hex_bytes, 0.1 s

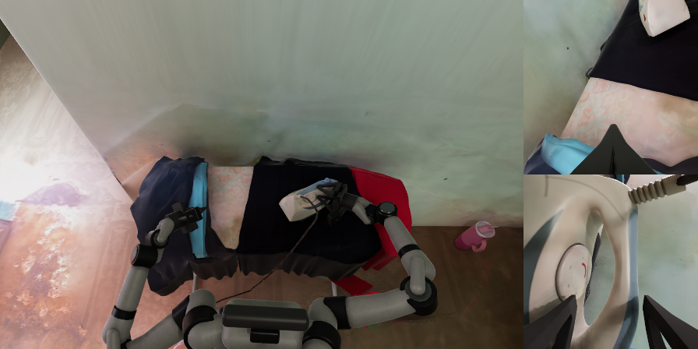R 243 1022 554, -84 26 47, -16 -96 25, 53. L -170 989 468, 71 39 59, 38 50 -78, 0. Camera 1146, 2 85 52, 100 -3 0

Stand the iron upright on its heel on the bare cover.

7FA7FF81E7F57EF7F665F800800800800800800FFF
